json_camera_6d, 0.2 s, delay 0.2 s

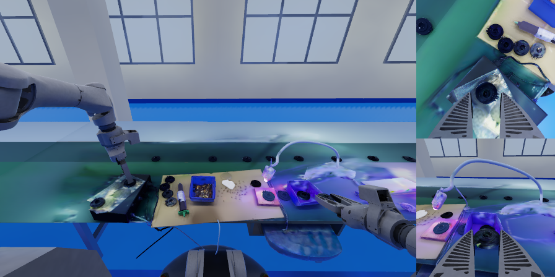R 449 226 638, -8 -1 100, 100 -5 8, 54. L -362 169 756, 6 87 50, 61 36 -71, 61. Base. Camera 602, 0 -89 -46
{"right": {"position": [0.449, 0.226, 0.638], "rotation": [-0.050, -0.999, -0.010, 0.996, -0.050, 0.076], "gripper": 0.054}, "left": {"position": [-0.362, 0.169, 0.756], "rotation": [0.791, -0.347, 0.504, 0.609, 0.360, -0.707], "gripper": 0.061}, "base": [0.000, 0.000, 0.000]}

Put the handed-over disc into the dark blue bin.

{"right": {"position": [0.451, 0.225, 0.641], "rotation": [-0.050, -0.999, -0.004, 0.996, -0.050, 0.079], "gripper": 0.030}, "left": {"position": [-0.361, 0.171, 0.758], "rotation": [0.792, -0.346, 0.503, 0.607, 0.361, -0.708], "gripper": 0.063}, "base": [0.000, 0.000, 0.000]}
